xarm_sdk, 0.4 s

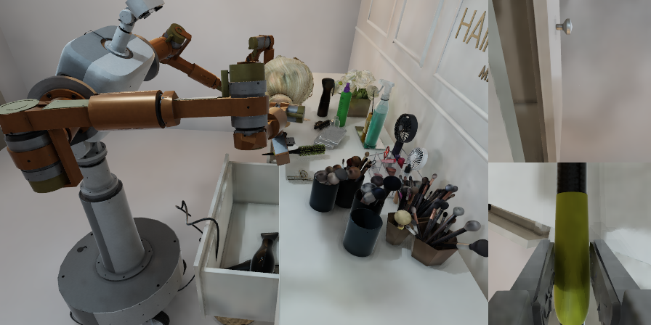R 495 78 50, 13 54 -83, 25 -83 -50, 15. L 427 464 68, -1 1 -100, -100 1 1, 84. Camera 459 -862 643, -8 82 -56, 99 10 0
right.set_servo_cartesian([495.4, 77.9, 50.0, -148.7, -14.0, 8.6])
right.set_gripper_position(151)
left.set_servo_cartesian([426.7, 464.5, 68.3, 179.4, 0.5, -90.7])
left.set_gripper_position(849)

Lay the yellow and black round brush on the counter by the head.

right.set_servo_cartesian([521.9, 112.5, 49.0, -148.1, -13.9, 2.6])
right.set_gripper_position(0)
left.set_servo_cartesian([426.7, 464.5, 68.3, 179.3, 0.5, -90.7])
